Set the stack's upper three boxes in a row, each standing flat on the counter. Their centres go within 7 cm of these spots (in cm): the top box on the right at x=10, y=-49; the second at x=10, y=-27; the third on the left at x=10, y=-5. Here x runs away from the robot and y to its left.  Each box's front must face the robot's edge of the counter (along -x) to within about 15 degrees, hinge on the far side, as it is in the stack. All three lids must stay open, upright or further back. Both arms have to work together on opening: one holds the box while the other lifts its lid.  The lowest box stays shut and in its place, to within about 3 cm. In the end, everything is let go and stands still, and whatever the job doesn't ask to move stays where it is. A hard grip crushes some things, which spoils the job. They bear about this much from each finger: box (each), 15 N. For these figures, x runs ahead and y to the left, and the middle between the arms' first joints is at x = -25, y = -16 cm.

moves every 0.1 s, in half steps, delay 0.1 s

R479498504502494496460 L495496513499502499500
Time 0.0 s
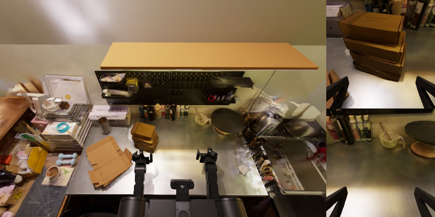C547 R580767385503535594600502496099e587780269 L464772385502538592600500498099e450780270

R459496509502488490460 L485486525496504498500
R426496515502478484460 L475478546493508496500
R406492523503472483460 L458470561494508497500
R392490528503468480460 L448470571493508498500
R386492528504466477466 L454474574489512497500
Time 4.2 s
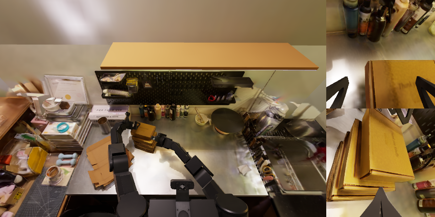C547 R483772416439549562533444576000e572753338 L442767446551561561586467461099e425730341

R481524509 L538516505
R473514509 L548510502
R460498504e474478519 L552506497
R447484505e468472524 L551502490
R449482507 L551494487
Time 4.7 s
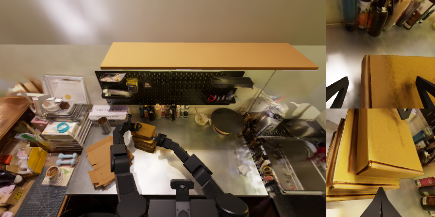C547 R482777421442551563533444576000e570750340 L446771445549564559587467463099e427733341

R462486503 L544488494506504497500
R471490492 L534488501504504496500
R479490489 L523488504
R479488489 L520490503
R479476489 L520484503
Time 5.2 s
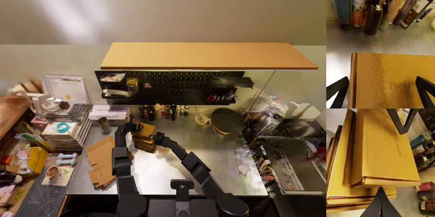C547 R480775422442551563533444576000e568747343 L448771444550564559587467462099e428737338

R479466489e502486511 L520474503
R478450488503496506500e505484511 L518460502
R481438488507494502500 L518450499504504499500
R485452490504496504500 L518466499506504497500
R480466491504496507500 L517488501
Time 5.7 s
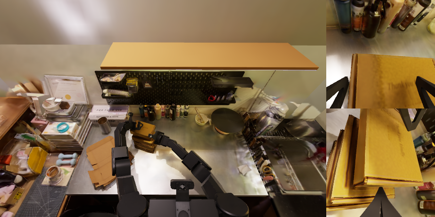C547 R479771421443553562532445577000e569745344 L449762444550563560586467462099e428738338

R485476492503498506500 L516504496
R485478492503498506500 L516506496
R485478492503498506500 L516506496
R485480492503496506500 L516504499
R486482494 L516504499
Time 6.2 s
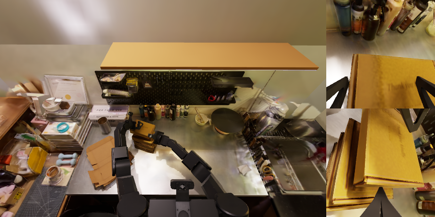C547 R478769420442552562532444576000e570746344 L448762444550562560586467462099e428738338

R490488495 L514504498
R490488495 L514506498
R510480488498500504500 L532496484500508500500
R529472478497502506500 L548488469501514499500
R550472472500504508500 L569488460503516497500
R558486462498502507500 L583494460503514497500
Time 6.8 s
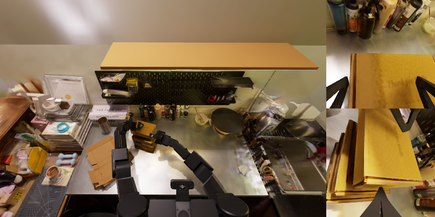C547 R483766419442552563534445577000e573747343 L451761440553562558585466459099e428742336

R556496461 L586490463506512497500
R558494462498502504500 L583486463507512496500
R556490461497502506500 L583484460507514496500
R554492461500502506500 L582488462506512497500
R559496464498502504500 L582492462504512496500
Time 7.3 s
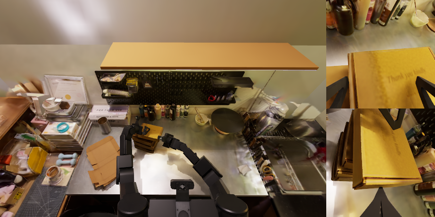C547 R500765410443552563537448577000e589753334 L467761430558561554581466452099e434753329

R561498459498502504500 L583494457504514496500
R559496464498502504500 L581494457503512497500
R559502461498502504500 L581498457503512497500e518524481
R562504464498504504500 L582498456506514497500e512520481
R558506462 L578502454503514500500
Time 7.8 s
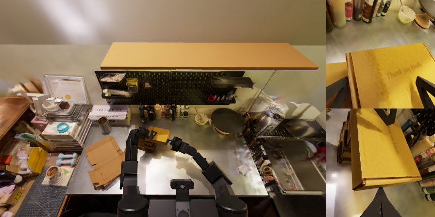C547 R516766402443552564540450577000e603756325 L483761420563559550576465445099e439760323

R555506462497502503500 L575506454501512499500
R561508462 L582506456504514496500
R563512465497504503500 L582508456504514499500
R561516462 L581512454501512499500e519518482
R558514462498502504500 L579510453503512497500e516518482
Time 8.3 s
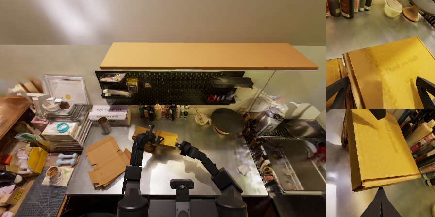C547 R531769395444553564543452577000e616757314 L496764411567558546572465440099e443765319

R556514464 L575512451504514499500
R559514464497502503500 L576512453503514497500
R562514464496504504500 L582512453503514497500
R561514465 L581508454503514497500
R559516464497504503500 L578510451502512496500
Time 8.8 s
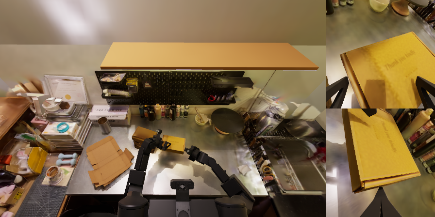C547 R547773387445553564545454577000e628754302 L510768401571557541566465433099e447769314

R558514462 L578510451503512497500
R558516465497502503500 L578510451502512496500
R561516465 L578510451502514496500
R559514464497504503500 L578510451504514496500e527512485
R558516462 L578510451503512497500
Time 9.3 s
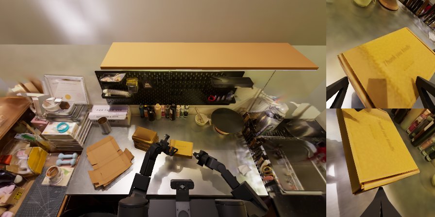C547 R562777380445553565548457576000e638748290 L524772392575555536560465428099e453772310

R556516464496502501500 L577512450501512499500
R559516464 L579508450502514496500
R559514466499504501500 L577506450503514494500
R559518464496504501500e524472450 L577508450502512496500
R561518462 L578510449502512496500
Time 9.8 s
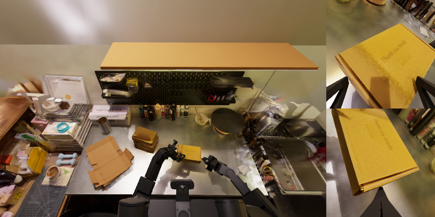C547 R577780372446553565550459576000e646739279 L538777382577555531555466424099e458775306

R562518467497504503500 L579506450502514496500
R567522470496506501500 L581508446502514496500e523502498
R568526467493506501500 L584510446502514496500e521502499
R566526468493506501500 L578516443501516499500
R565524467496506501500 L577516444500514497500
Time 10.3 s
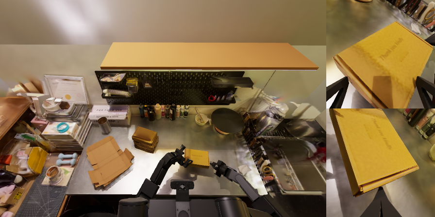C547 R592784364446554565553461576000e652730270 L552779373580553527549467419099e463776305

R569524465496506501500 L582516445499514496500
R568524467494504500500 L580518444497514497500e528500504
R567522470494504500500 L580518444499514499500e524498508
R569522468496506501500 L578520443501516499500
R562520467496506501500 L577516447501516499500
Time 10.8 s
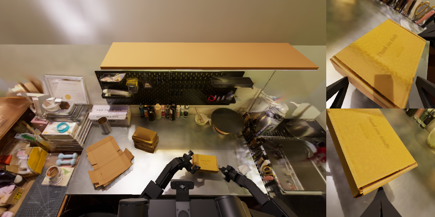C547 R607788356447554566556463574000e655721265 L566783363583552521542468415099e467776304

R563530468494504503500 L577522447500514497500
R562536469494504503500 L575532446500514497500e528496512
R557538473494506500500 L567536445496514498500e521494516
R540542479 L552540456499512501500
R522542485 L540538476500508500500
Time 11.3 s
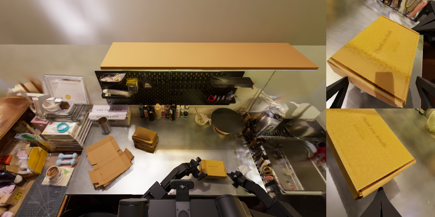C547 R621795350449555566558466574000e656717263 L577791355585550516536467413099e471776305

R513554491 L533544483
R505566490 L527550488
R495556491 L520540492e502490523
R493544493 L517526492e502490526
R493524498 L509510495
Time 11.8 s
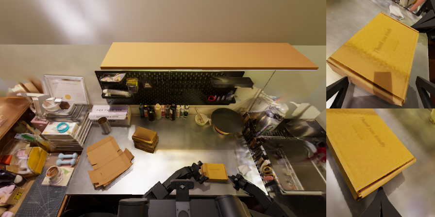C547 R624804349450556566558465574000e655722263 L581800353585550515535466413099e473776306

R489516500 L500510497
R500512500 L486506497
R513510499 L472504499
R515498486 L465490500e460496510
R522490471 L463476505e459494511
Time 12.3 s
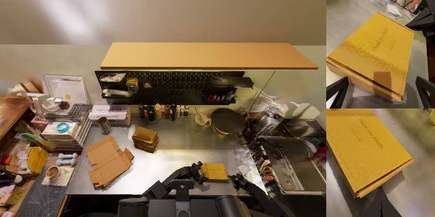C547 R625804350448554566558466574000e655722264 L579801352586550513533465412099e471775308

R520458462 L473448503
R512424472 L484420509
R500440489502496496500e514440489 L497432511507500496500
R495478494e503482492 L495464515507498496500
R493506493 L492494515
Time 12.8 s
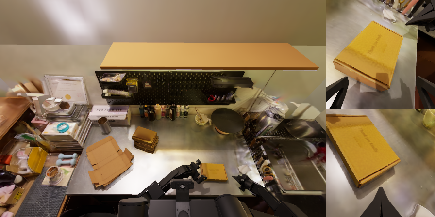C547 R629792346449554567558464573000e658710261 L576790351586550512532466412099e466775308

R492514486 L493498513
R493512487 L493498513
R496508490 L493498513
R500504497 L493498510
L494498508
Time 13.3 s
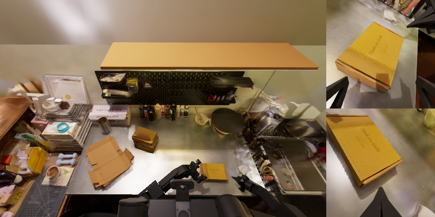C547 R628794344449555566558466574000e658710261 L575790352585550513533467412099e466774309

L498498504
hold
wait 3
R486484508 L487484509500498500500
R470468515501498499500 L473468518500496500500
R433452525504494502500 L444454536500492500500
